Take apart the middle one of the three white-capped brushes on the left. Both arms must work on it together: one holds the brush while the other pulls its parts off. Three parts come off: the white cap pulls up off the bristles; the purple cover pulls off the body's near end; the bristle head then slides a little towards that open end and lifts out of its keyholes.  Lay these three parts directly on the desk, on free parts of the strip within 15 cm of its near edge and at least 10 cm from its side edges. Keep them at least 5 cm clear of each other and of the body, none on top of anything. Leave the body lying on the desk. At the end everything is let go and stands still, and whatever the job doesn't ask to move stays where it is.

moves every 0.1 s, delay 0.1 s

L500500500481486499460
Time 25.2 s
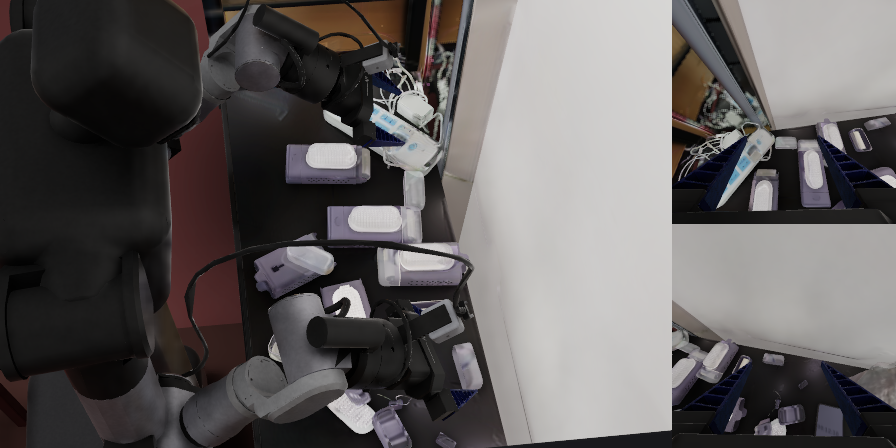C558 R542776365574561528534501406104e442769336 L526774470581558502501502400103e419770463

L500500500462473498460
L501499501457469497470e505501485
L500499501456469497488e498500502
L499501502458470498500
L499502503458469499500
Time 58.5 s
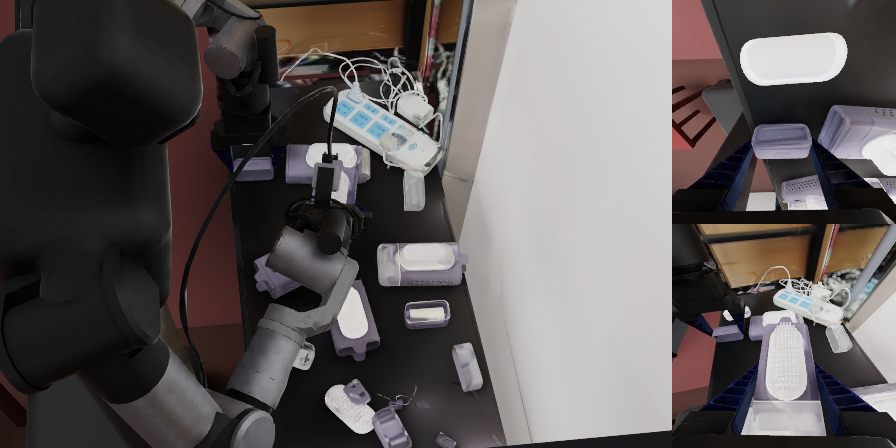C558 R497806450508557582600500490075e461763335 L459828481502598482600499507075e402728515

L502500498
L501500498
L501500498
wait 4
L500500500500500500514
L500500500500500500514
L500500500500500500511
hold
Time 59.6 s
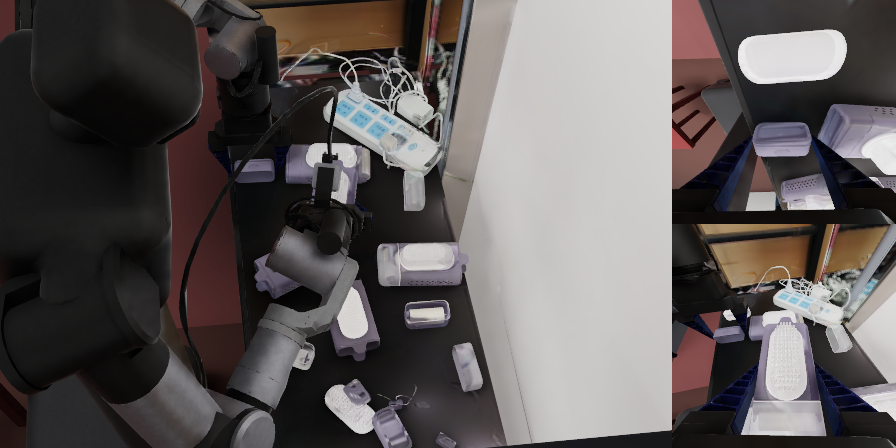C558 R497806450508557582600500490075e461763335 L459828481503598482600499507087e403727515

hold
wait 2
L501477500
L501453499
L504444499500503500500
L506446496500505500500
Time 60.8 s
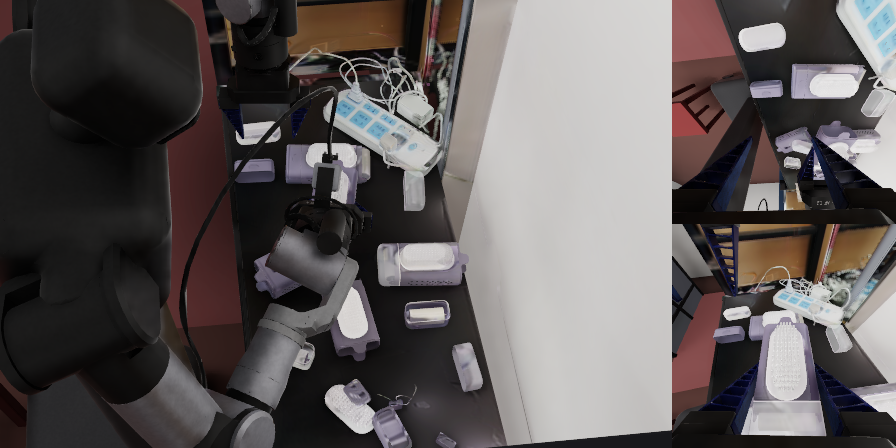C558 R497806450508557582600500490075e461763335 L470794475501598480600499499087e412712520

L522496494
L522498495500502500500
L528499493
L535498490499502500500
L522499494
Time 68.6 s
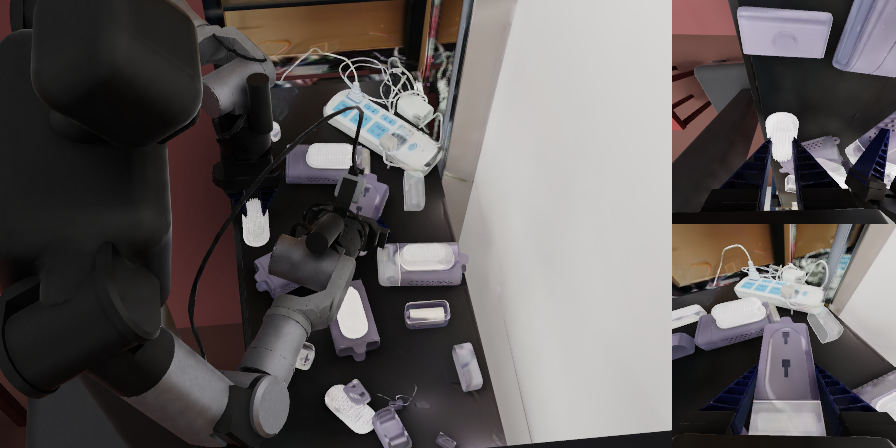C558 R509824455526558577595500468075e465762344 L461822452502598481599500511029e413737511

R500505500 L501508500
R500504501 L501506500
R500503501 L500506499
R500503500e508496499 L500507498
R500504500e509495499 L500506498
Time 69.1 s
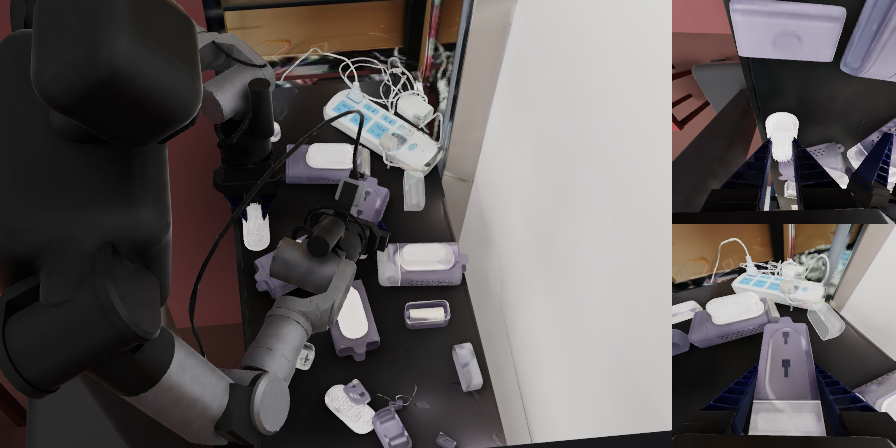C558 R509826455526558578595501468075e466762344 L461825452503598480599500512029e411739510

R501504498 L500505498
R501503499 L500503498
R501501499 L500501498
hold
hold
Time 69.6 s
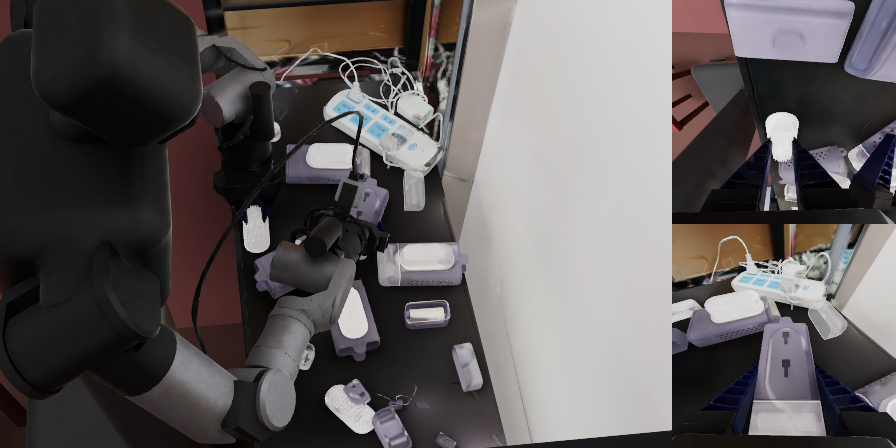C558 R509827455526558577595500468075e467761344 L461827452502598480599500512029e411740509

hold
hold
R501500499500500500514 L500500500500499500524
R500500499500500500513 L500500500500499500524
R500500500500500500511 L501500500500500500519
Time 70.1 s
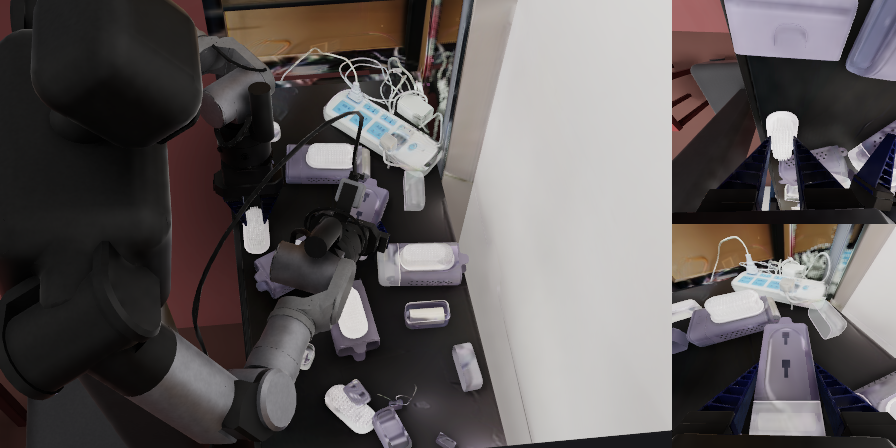C558 R509827455526558577595500468081e468761344 L461827452503598480599500512041e411740509

hold
hold
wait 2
R500491499 L500490500
R500481499 L500480500
R501464495 L502465501
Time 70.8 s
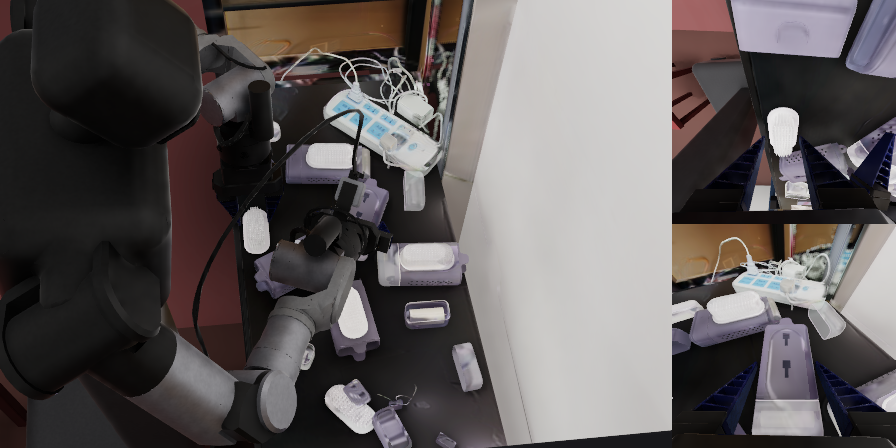C558 R509824455526558577595500468087e468760342 L461824451502598480599500512051e411739510

R500454489 L502455501
R502449485 L503452501
R503450483 L502453501e505484509
R503470490 L502472502e502493503
R501489499 L502492502
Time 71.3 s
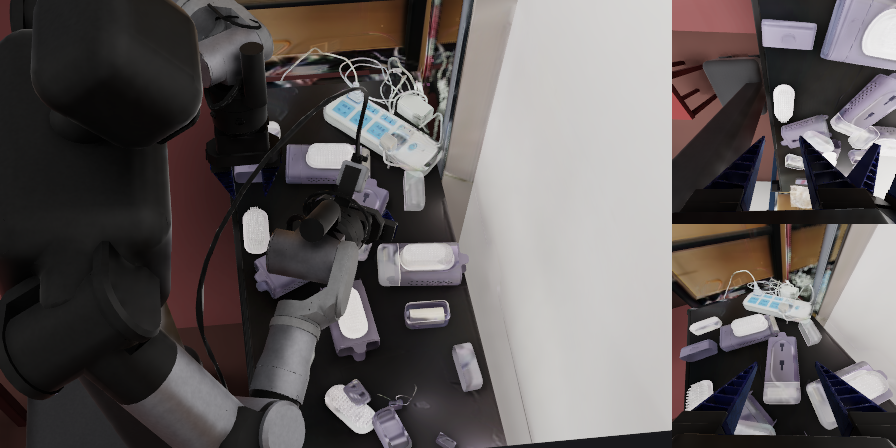C558 R510803448526558577595501468087e471758333 L461803451502598480599500512051e414731515

hold
hold
hold
hold
hold
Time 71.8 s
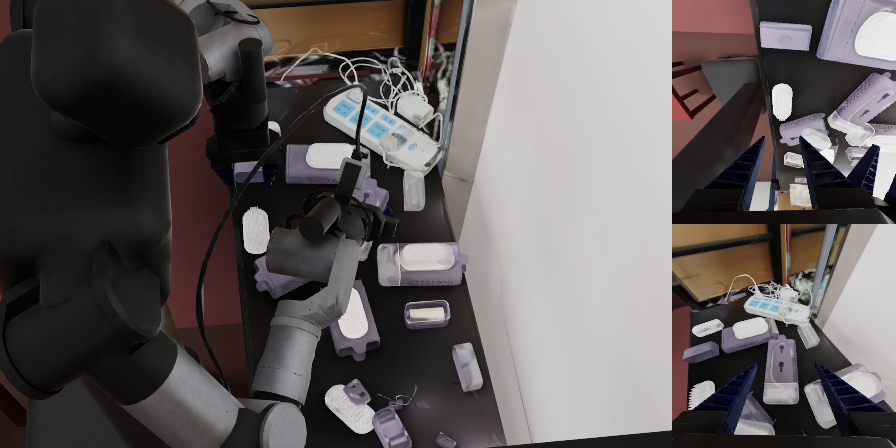C558 R510802448526558577595500468087e472757332 L461802452503598480599500512051e413731515

hold
hold
hold
hold
hold
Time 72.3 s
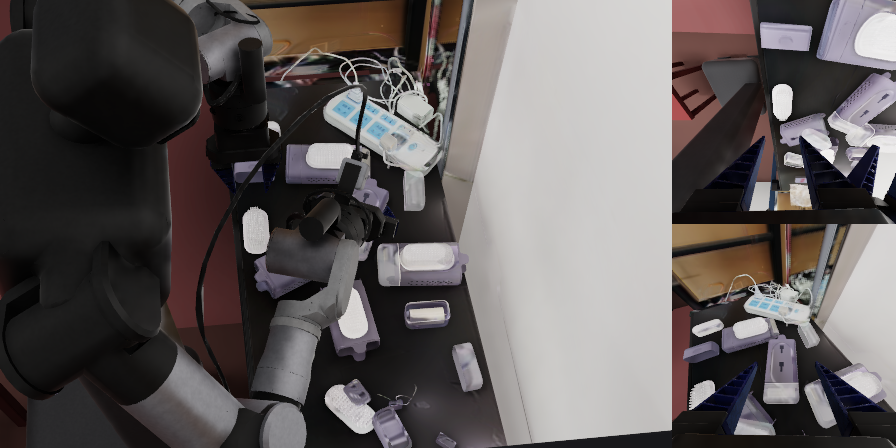C558 R510802448526558577595500468087e472757332 L461802452503598480599500512051e413731515

hold
hold
hold
hold
hold
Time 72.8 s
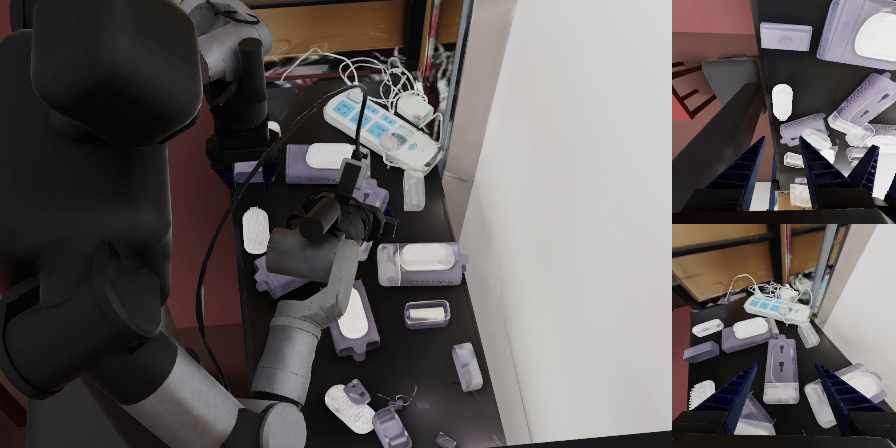C558 R510802448526558577595500468087e472757332 L461802452503598480599500512051e413731515

done
